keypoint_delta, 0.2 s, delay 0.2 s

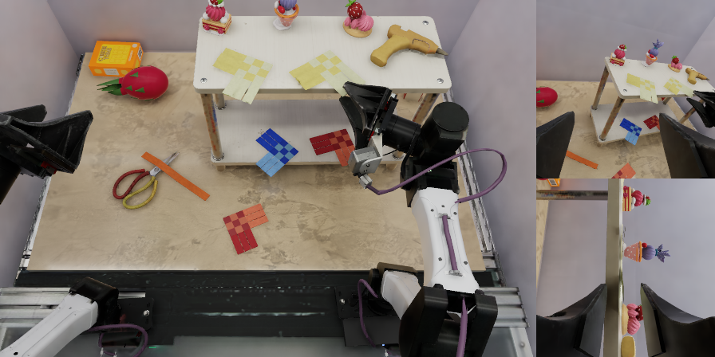R 155 602 487, -90 0 45, 0 -100 0, 36. L -274 435 320, 31 -9 95, 88 -34 -32, 86. Camera 956, 1 89 46, 100 -1 0

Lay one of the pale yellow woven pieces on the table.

R496501502501491499501510499 L500500500500500500500500500
